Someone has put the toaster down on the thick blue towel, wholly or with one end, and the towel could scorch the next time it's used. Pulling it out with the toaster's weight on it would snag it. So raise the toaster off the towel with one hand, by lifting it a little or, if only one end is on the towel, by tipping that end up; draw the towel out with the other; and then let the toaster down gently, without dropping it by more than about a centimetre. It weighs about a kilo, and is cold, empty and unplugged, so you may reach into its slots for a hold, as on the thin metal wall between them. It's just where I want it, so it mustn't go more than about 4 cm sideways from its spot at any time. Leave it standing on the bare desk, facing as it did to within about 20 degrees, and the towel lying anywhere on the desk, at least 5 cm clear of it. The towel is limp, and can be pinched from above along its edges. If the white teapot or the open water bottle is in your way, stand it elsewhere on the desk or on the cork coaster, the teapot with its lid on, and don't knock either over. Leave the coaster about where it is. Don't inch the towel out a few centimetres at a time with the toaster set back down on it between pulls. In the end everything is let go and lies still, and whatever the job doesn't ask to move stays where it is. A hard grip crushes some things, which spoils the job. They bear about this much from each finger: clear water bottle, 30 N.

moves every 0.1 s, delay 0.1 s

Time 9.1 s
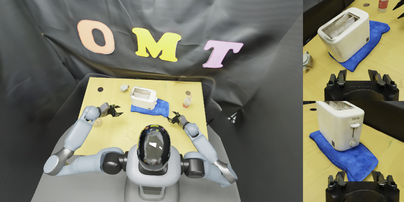C561 R532825398456562565577488563063e614785273 L437801396552575541547515413050e361744284

R498502506496492494500e528461542 L496497523497508508487e516372561
R499502507497493495500 L501500525496510508492e529422560
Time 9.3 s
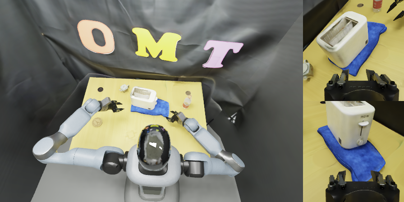C561 R531826400455568558570487570061e623774286 L438797403551579535537517409036e362710301

R494504501497494497500 L502502514497507505500
R497501506496493495500e509473533 L504497522498508505491
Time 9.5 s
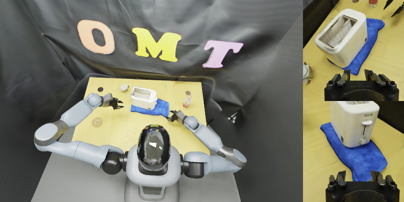C561 R529826399453570554567488573061e625770291 L439798406550581530532516406034e366700308

R492504504493489494500e510461547 L509497525496512506491
R499500508497493495500 L506494524499509505494
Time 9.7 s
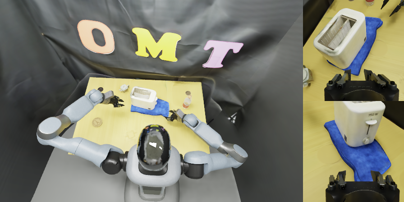C561 R527827399452573548561490578061e626766297 L441797409549584524524514404030e370696315

R499500508497493495500 L505496524498508505500
R493504503494489495500 L509498526495512506500
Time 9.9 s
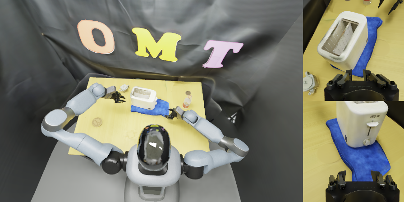C561 R526827400452576543557489582061e627760305 L443796414548586520517514402026e376691324

R497500507496492496500 L508494525499509505500
R498500508496493495500e495477529 L505497526499508505500
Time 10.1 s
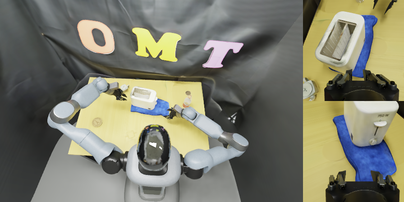C561 R525827401451579537550491586061e627755311 L445795419546588514507512401026e383688332

R494503504494489494500e491473536 L509500527496512506500
R496500506497492496500 L509497526498509505500
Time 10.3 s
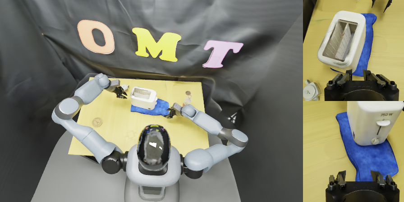C561 R523828401452582530544494590061e626751317 L447795422543590508500509400026e388688338

R499500508497494496500 L505497526499507504500
R497503503495492495500 L506500524497509505500
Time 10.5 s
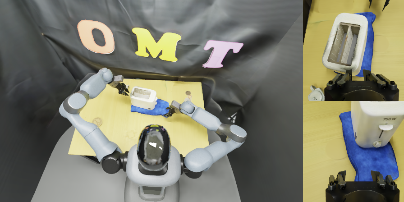C561 R523829401453585523537495593061e623747323 L448794428540592503491507401026e397688347

R495500506497493496500e489481526 L510498526498509505500
R500501505498496497500e494481516 L504498518499504503500e516510516
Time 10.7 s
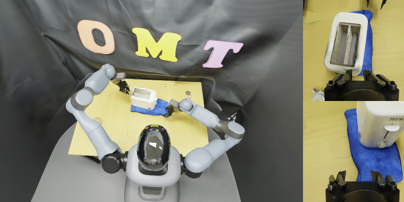C561 R521828402453586519533497594061e622745327 L451794432537593499485505401026e401690351

R501501503498497498500 L501500514499503502500
R499500503498497498500 L503501512499504502500
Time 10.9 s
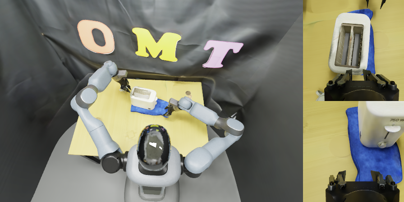C561 R521829403455587517530497595061e620742330 L452794435535593497482503402026e405692355

R498501503499497498500 L505501513499504502500
R499501502499497498500e494483512 L503500511499503502500
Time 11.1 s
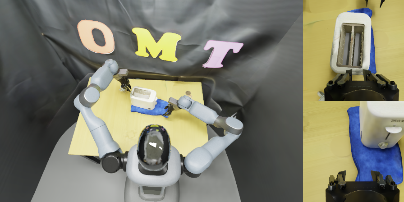C561 R520828403455588514527498596061e619740332 L453794437533594494478502402026e409694358

R500501501499498499500e495480511 L502500509500503501500
R501500503499498498500 L503500507500502501500
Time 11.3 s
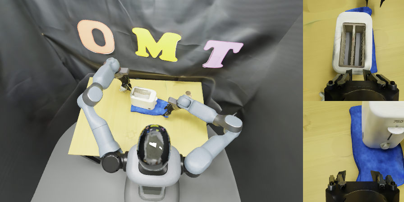C561 R520829403456589513526499597061e618738334 L453794439532594493476501403026e411695359

R500501502 L502501507499502501500
R499501502499498499500 L503501506499503501500
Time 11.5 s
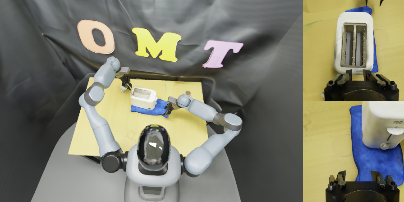C561 R520829403456589512525500597061e617735335 L453794440532595492475501403026e413696361

R500501501499497499500e494484509 L503500507e516503507
Re494481509 L502500505500501501500e513500505
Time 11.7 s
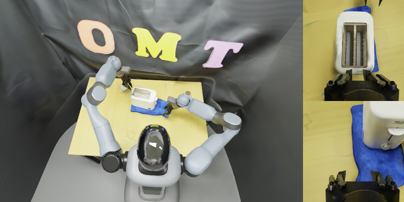C561 R520829403456589510523501597061e616734337 L454794441531595491473500404026e415697362

R502500502 L499500503
R502501501
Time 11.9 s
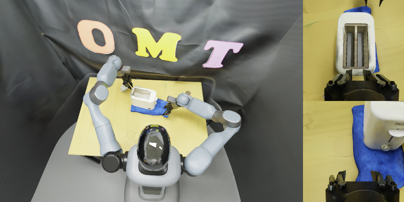C561 R520829403457590509522500598061e615731338 L454794442530595491473500404026e417697363

hold
hold
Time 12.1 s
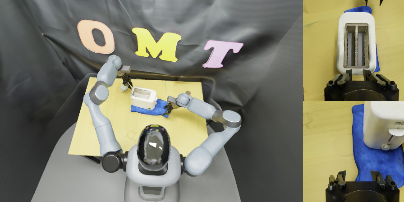C561 R520829403457590509522500598061e615730338 L454794442530595491473500404026e418697363

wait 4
R500501500 L503503499
R500502500 L507505498
R500506501 L517510495
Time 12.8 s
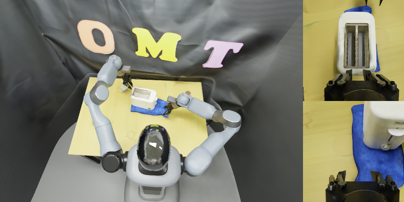C561 R520829404457590510522500598061e615730338 L455794442530595491473500404026e418697363

R501509501e495491506 L525514492
R502513500e494490507 L530517490
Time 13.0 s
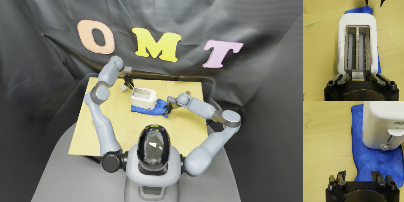C561 R520830404456589510522500598061e615730339 L458796442530595492473500404026e419697363

R504513502 L532517490
R502509502 L523512492
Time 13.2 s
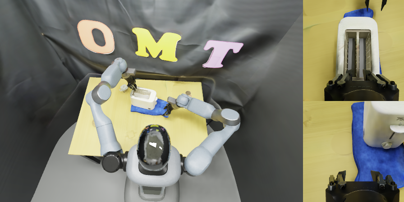C561 R520833404457590510522500598061e614728340 L464800440530595492473500404026e421697364

R501511501 L519514492
R501515501e494499506 L519519494
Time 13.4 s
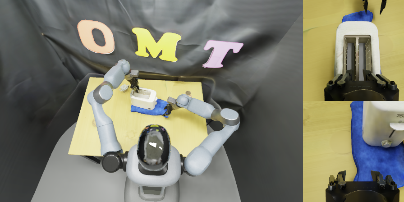C561 R520835405456590510522500598061e613729341 L469803439530595492473500404026e423697365

R502516500e493498507 L520523492
R502513500 L517522493
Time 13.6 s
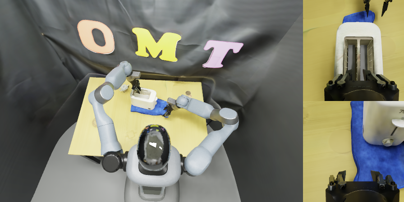C561 R520838404457590509522500598061e612729342 L472806438530595492472500404026e424698365

R500510502 L510516496
R499511500 L507511497
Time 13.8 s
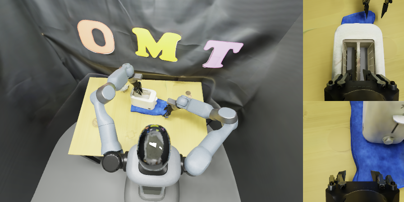C561 R520840405457590510522500598061e611729343 L475811437530595491472500404026e425700366

R499511500 L504505499500500499474
R499509500e493498506 L503501499500500499474e495506500
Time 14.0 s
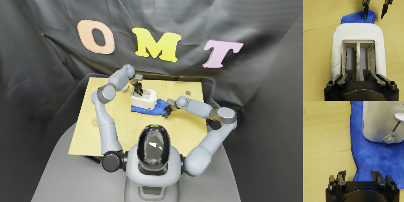C561 R520842405457590510522500598061e610730343 L475812437530595491472500404021e425701367

R499508500e493496506 L502500499500500499484e494505500
R500507500
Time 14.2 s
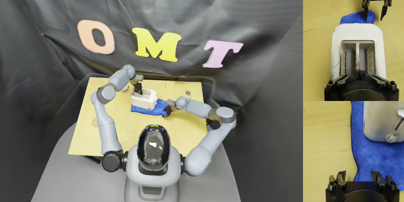C561 R520844405457590509522500598061e609729344 L476813436530595491472500404005e425702367

R500505501
R500504500
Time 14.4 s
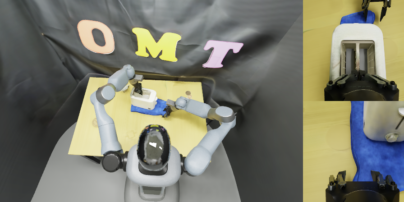C561 R520845405457590510522500598061e609729345 L476813436530595491472500404005e424702367

R500503499500499499460 L502496500
R500502499500499499460 L501492500
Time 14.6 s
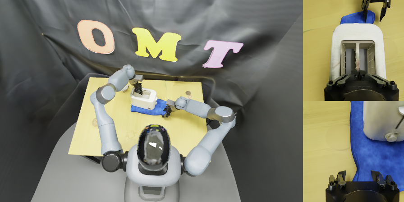C561 R520845405457590510522500598055e608729345 L476813436530595491472500404005e424702367

R500501499499500500460 L502489500
R500502498499500500469e496494503 L502486501500500500496
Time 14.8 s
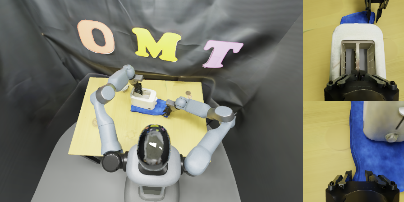C561 R519845405457590509521500598020e608729346 L476812436530595491472499404005e424702367

R501502500500500500481e496492504 L502485501
R501500500500500500492 L503485503e496497498
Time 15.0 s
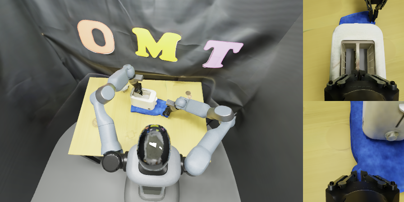C561 R519846405457590509521500598009e607728346 L476811435529595490472498404005e424701366

R501500500500500500492 L503487504e495498498
R500500500500500500492 L503487504501499500496
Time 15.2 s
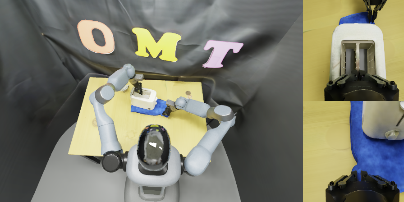C561 R520846405457590509521500598009e607728346 L476809435529595490472499404005e423701366

L501488503
L502486504
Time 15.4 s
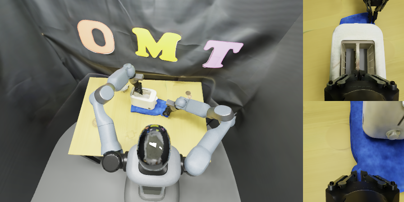C561 R520846405457590509521500598009e607728346 L476809435529595490473498404005e423700366

L502488504
Re497495502 L502491504
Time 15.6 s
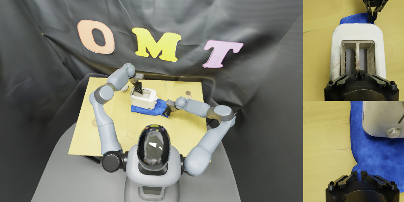C561 R520846405457590509521500598009e607727346 L476808435528595490473498404005e423700366

Re497495502 L502492504
L502492504
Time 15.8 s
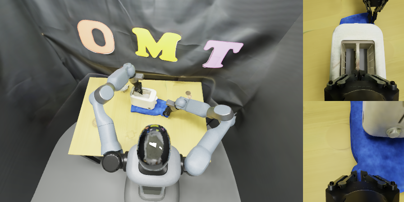C561 R520846405457590509521500598009e607727347 L476808435528595490473498404005e423700366

L502492504
L502492504
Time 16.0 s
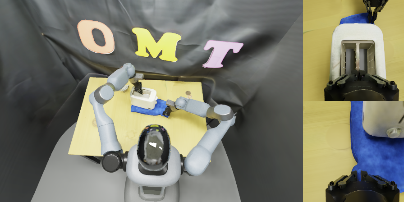C561 R520846405457590509521500598009e606726347 L476808435528595490473498404005e423700366

L502493503
L501496502
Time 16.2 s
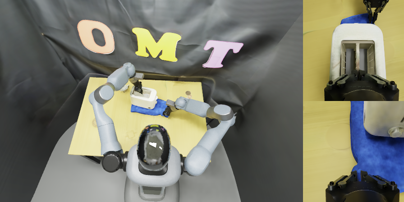C561 R520846405457590509521500598009e606726347 L476807435529595490472499404005e423699366

L501498501
hold
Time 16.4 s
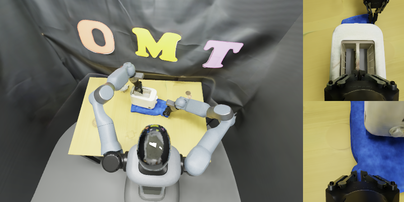C561 R520846405457590509521500598009e606726347 L476806436529595491472499404005e423699365

hold
R502498497
R504496493
R508492484
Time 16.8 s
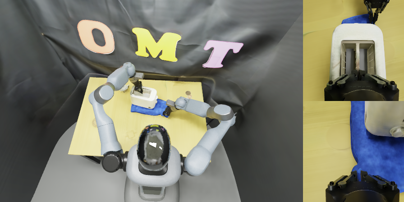C561 R520845404457590509521500598009e607726346 L476806436529595491473499404005e423699365

R512490477
R515492470
